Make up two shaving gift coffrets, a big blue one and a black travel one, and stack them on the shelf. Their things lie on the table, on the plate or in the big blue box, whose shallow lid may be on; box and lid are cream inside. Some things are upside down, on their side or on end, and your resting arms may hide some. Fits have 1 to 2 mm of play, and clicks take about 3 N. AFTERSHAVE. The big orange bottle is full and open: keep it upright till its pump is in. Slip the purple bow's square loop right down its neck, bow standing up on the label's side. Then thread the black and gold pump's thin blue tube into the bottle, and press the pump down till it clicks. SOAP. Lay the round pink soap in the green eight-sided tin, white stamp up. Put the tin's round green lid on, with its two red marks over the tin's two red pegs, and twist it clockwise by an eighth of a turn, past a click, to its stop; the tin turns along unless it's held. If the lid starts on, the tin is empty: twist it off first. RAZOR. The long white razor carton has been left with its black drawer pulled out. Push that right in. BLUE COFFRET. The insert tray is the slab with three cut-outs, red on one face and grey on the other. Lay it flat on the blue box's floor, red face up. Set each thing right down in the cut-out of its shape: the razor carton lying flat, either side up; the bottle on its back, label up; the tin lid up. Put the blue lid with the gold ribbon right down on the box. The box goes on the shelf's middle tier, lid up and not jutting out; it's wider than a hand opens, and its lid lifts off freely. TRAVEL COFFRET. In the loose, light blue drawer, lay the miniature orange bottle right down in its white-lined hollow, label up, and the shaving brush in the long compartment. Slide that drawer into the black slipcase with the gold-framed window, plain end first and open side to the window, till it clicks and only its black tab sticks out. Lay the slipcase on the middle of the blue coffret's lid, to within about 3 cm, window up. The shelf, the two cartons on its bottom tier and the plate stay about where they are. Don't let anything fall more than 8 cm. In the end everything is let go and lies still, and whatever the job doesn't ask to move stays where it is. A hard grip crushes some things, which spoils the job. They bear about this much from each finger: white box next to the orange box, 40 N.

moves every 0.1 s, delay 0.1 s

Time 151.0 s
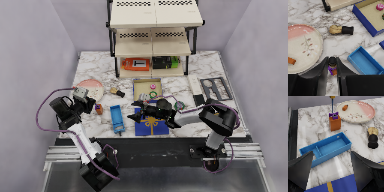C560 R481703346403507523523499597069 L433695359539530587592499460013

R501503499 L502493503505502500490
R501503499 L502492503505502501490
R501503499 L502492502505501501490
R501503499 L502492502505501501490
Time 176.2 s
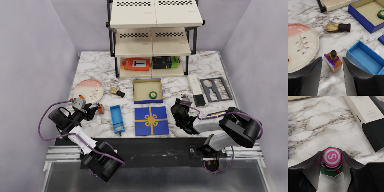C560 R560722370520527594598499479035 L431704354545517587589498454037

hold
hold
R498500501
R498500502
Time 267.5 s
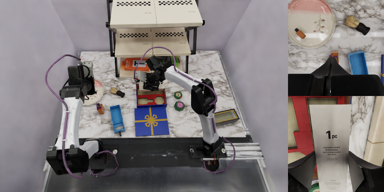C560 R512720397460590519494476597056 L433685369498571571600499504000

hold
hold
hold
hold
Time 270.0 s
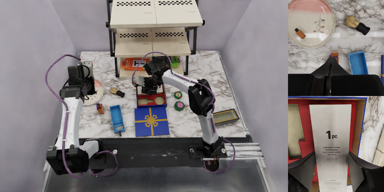C560 R509727394460590517492478597056 L433685369498571571600499504000

R501503494491501502490
R501503497490501503490
R501500499489501503490
R501499499488501504490
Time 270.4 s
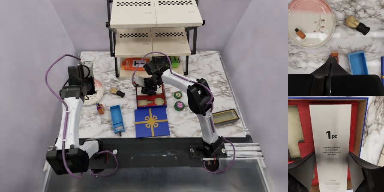C560 R509728393458590511491484598056 L433685369498571571600499504000

R500500499488501504490
R501500498488501505490
R501500498488501504490
R501501499490501504490
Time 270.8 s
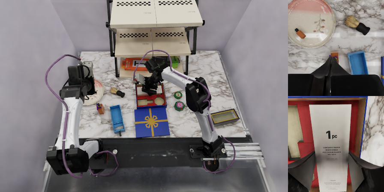C560 R509730394455589502492493599056 L433685369498571571600499504000

R501502500493501502490
R500503501495501502490
R500503501496501501490
R500503501497501501490
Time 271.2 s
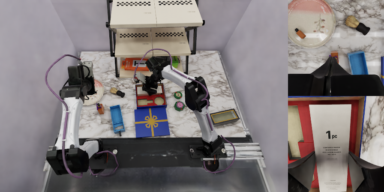C560 R509730394453588498492498600056 L433685369498571571600499504000

R500503500
R500503500
R500503501
R500503501
R500503500
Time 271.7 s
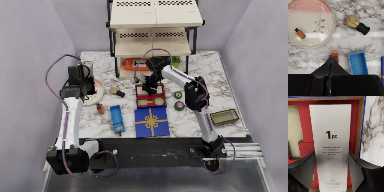C560 R509730394453588497492499600056 L433685369498571571600499504000

R500503500
R500503500
R500503500
R500502500
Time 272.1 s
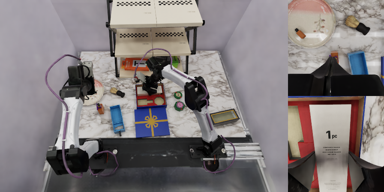C560 R509730394452588497493500600056 L433685369498571571600499504000

R501502500
R500500500
hold
hold
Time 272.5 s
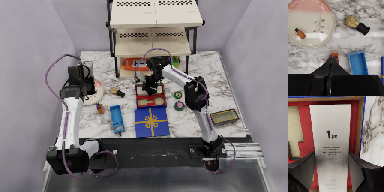C560 R509730394452588496493500600056 L433685369498571571600499504000

hold
hold
R500500500500500500514
R500500500500500500509
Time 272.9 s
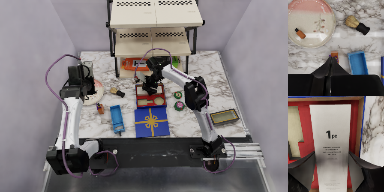C560 R509730394452588496493501600056 L433685369498571571600499504000

R501498498500500500508
R504496497500500499500
R505490496
R507485495499499498500
R513477493498502496500
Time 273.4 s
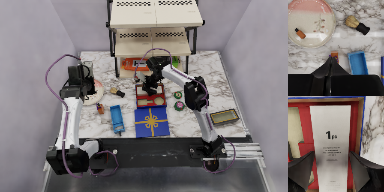C560 R508730394451587496493501600065 L433685369498571571600499504000

R518469492496504494500
R528458490497513490500
R538449487497520486500
R554446477498527482500
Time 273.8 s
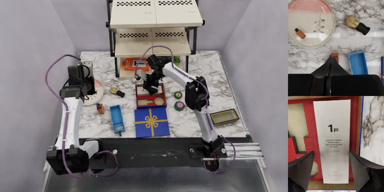C560 R511726393455589494498505600065 L433685369498571571600499504000

R566436469499531480500
R579438459500533479500
R587448454500534478500
R591471451498536476500
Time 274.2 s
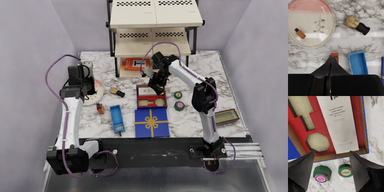C560 R527715386469595501526508596065 L433685369498571571600499504000

R590488451497538475500
R575505458497532478500
R560513466498526481500
R538511478500516487500
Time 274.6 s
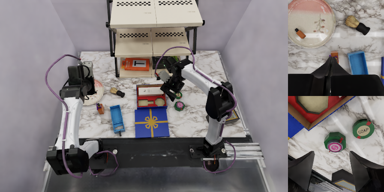C560 R550715373490600500557506582065 L433685369498571571600499504000

R523508487502509491500
R514500494504504495500
R511495496504502496500
R511492496504500496500
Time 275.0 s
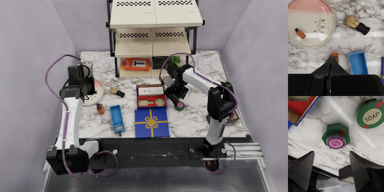C560 R555721369497600497565504575065 L433685369498571571600499504000

R511490496504500496500
R511490495504500496500
R511490495503500496500
R511490495503500496500
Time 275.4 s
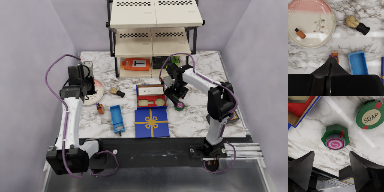C560 R555721369498600498566503575065 L433685369498571571600499504000

R509489496503499497500
R506489496503499498500
R504493497
R502498496
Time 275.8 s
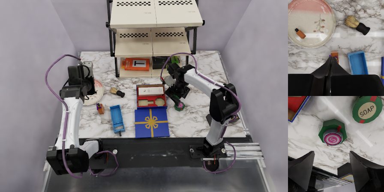C560 R557719369500600502566499575065 L433685369498571571600499504000

R501503497
R500503497
R500503499
R500503500
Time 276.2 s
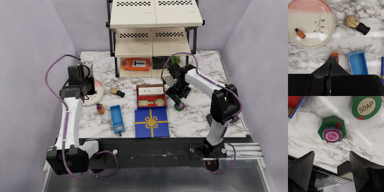C560 R558718368501600502566498575065 L433685369498571571600499504000

R499503500
R499503500
R499503500
R500503500
R499503500
R499502500
R499502500
R499502501
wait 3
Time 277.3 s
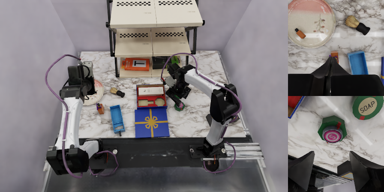C560 R558719368501600500566499575065 L433685369498571571600499504000

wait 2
R498504505502500502508
R496508509504500503508
R496519507503500502506
R497527504
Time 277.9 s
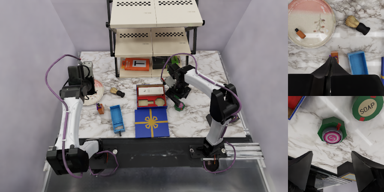C560 R558720368501600501566499575072 L433685369498571571600499504000

R499530501499500501500
R500528500
R499519501500500501500
R499511501
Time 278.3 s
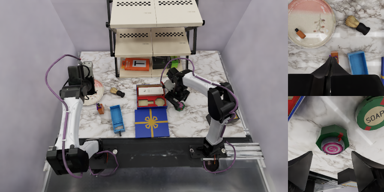C560 R558728367502600499566499575072 L433685369498571571600499504000

R499505502
R499503502
R499502501
hold
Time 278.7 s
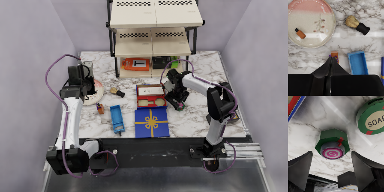C560 R558730367501600500566499575072 L433685369498571571600499504000

hold
hold
hold
hold
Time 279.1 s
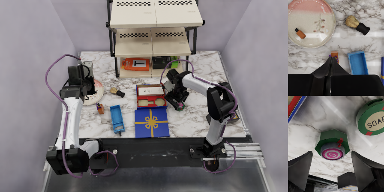C560 R558730368501600500566499575072 L433685369498571571600499504000

hold
hold
hold
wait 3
R500498500500499499460
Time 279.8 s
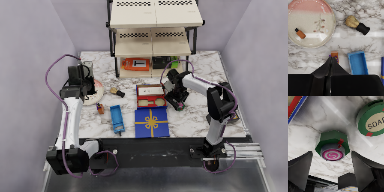C560 R558730368500600500566499575072 L433685369498571571600499504000

R500497499500499499460
R502495495498499498467
R503492491496499498485
R504477486494497498485
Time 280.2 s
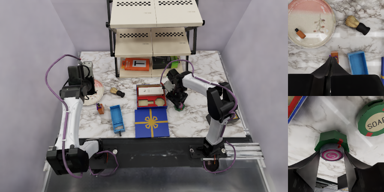C560 R558730367501600500566500575043 L433685369498571571600499504000

R504463484492495499485
R499443488493492501490
R493428493496490504490
R483419498498488507490
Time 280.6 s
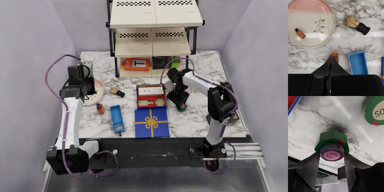C560 R559723365502600493563504578043 L433685369498571571600499504000

R476416498499486509490
R463427503500484511490
R452443505499481512490
R439478513500478512490
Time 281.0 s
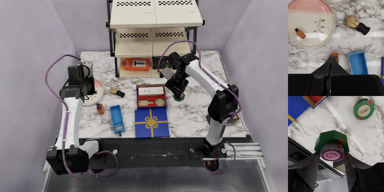C560 R550699370491600500552505585043 L433685369498571571600499504000

R430504521501476513490
R438532516500477511490
R447546513499479511490
R465545506499484508490
